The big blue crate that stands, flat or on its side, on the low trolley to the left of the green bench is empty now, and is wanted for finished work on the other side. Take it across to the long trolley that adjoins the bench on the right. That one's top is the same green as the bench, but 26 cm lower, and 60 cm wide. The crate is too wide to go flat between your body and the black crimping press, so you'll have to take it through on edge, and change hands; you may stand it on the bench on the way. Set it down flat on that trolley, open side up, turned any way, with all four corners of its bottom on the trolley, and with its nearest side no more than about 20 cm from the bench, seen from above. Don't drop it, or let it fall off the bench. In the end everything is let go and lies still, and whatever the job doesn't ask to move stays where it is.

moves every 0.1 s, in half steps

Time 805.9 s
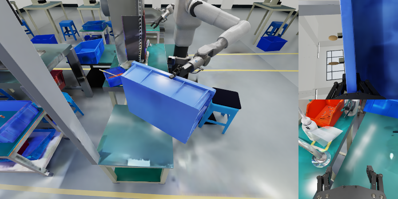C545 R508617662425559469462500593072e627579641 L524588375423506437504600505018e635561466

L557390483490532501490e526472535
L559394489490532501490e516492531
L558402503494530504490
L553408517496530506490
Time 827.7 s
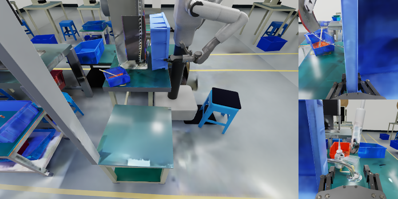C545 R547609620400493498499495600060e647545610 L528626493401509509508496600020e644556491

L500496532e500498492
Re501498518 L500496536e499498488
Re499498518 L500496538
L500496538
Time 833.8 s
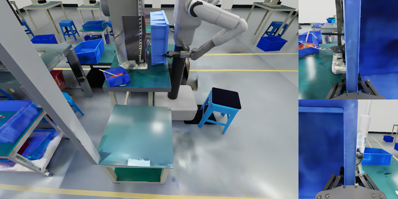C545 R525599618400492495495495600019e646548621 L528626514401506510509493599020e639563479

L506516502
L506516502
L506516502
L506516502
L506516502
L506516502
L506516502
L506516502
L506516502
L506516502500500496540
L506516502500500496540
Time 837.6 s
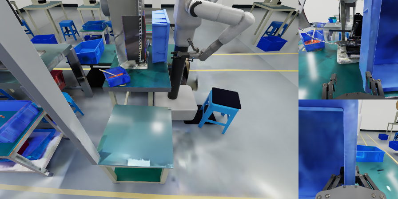C545 R530598627400494499499494600019e646542623 L545625509401506510509493599063e639553472

R501488524502500502490e504500468
R503488526
R502488530
R501488528
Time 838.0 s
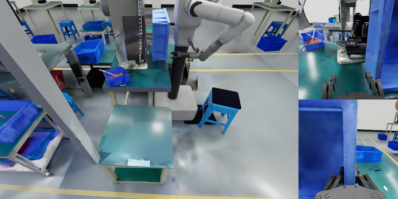C545 R531597632400494499500494600019e647542620 L545625509401506510509493599063e639553472

R501490516e501502482
R499490516504500500490e501502484
R497490524
R499486528
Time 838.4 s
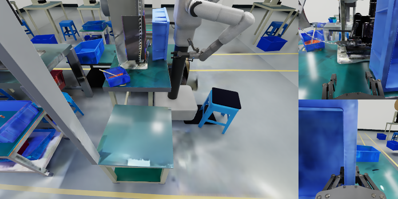C545 R532596638400495500500493600019e647542618 L545625509401506510509493599063e639553472

R499488524
R499488524
R497488526
R497488526
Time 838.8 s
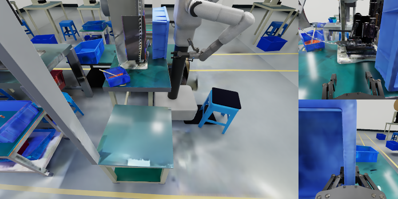C545 R532595643400495500500493600019e647542620 L545625509401506510509493599063e639553472

R499488522504498502490e501514486
R499488522e501518480
R497486526
R495486528
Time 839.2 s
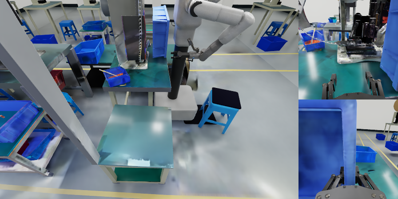C545 R532594649400495499500492600019e647543618 L545625509401506510509493599063e639553472

R495486524502498502490e500518494
R497486524504496502490e499522486
R497484526504498504490
R497486528
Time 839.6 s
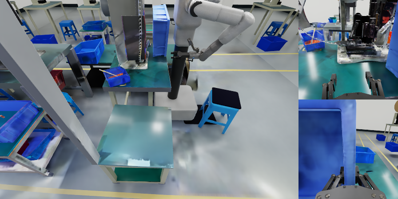C545 R532592655400495498499491600019e647546618 L545625509401506510509493599063e639553472

R495488522e498520494
R495486520504498502490e499526486
R497480524506498504490
R497478526506500504490
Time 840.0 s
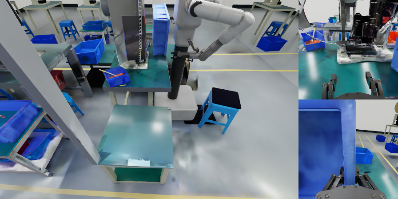C545 R532590660400495497498489599019e646549618 L545625509401506510509493599063e639553472

R495480524e498522494
R495482524504498502490e497528490
R497478526506498504490
R497478526506498504490
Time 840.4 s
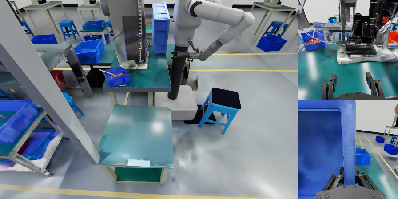C545 R532588665400495497497486599019e646552618 L545625509401506510509493599063e639553472

R495482520e496524498
R494458544512498503490e494526506
R494430570520498505490
R494406572526498505490
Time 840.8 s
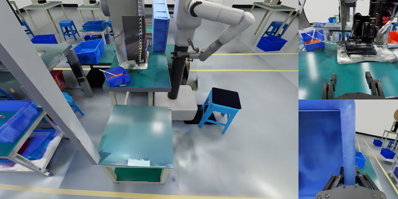C545 R531581675400494495497479598019e645554622 L545625509401506510509493599063e639553472

R495400556530496502490e493514520
R498394532534496502490e494522500
R499384518538498506490
R498388492540498506490
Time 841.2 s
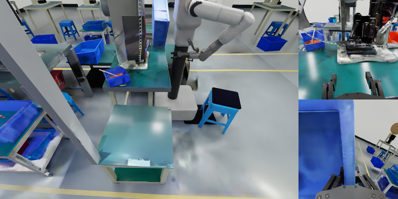C545 R531558683400495492495454588019e644555625 L545625509401506510509493599063e639553472

R495396474540498504490e499514486
R494402454538496502490e499526476
R495398442536496504490
R493412438532496504490
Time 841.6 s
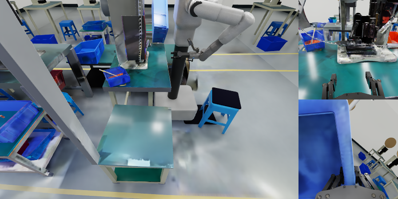C545 R530539675401498489493432573020e645556621 L545625509401506510509493599063e639553472

R493426440526498503490e497524482
R496456462514498503490e493532490
R499478484506498506490
R500494496
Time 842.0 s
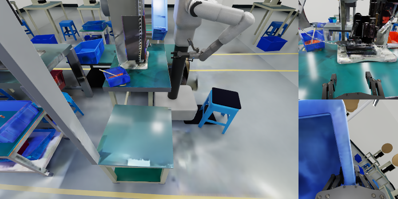C545 R529532669401499488493426567020e644559619 L545625509401506510509493599063e639553472

R500494496
R500494496
R500494496
R500494496
R500496498
hold
